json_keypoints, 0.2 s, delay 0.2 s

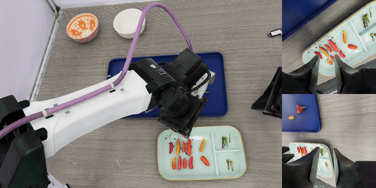R 275 -142 95, 47 41 -78, -11 -85 -52, 27. L 223 46 71, 11 -23 -97, -50 -85 15, 30. Camera 0 0 704, 44 22 -87, 10 -97 -20
{"right": {"points": [218.3, -191.8, 188.4, 277.9, -122.3, 107.4, 272.7, -162.1, 83.0]}, "left": {"points": [209.6, 74.3, 186.5, 210.2, 24.9, 74.3, 235.2, 67.8, 66.8]}}

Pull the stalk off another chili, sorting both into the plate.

{"right": {"points": [259.7, -205.6, 192.0, 324.2, -122.3, 129.7, 323.3, -158.7, 98.5]}, "left": {"points": [255.3, 83.5, 192.6, 243.3, 40.6, 78.3, 281.4, 73.4, 73.2]}}
